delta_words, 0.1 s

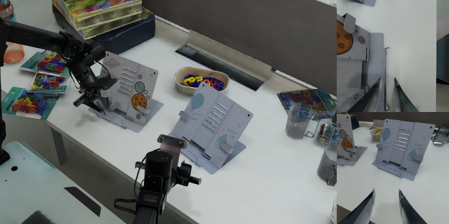R 25 930 768, 29 43 85, 95 0 -33, 39. L -195 999 1036, 45 83 -32, -54 -2 -84, 22. Camera 1054, 0 70 72, 100 -1 0

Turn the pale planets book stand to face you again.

R tipaway 0 open 1 L left 12 up 32 near 5 tipaway 0 open 29
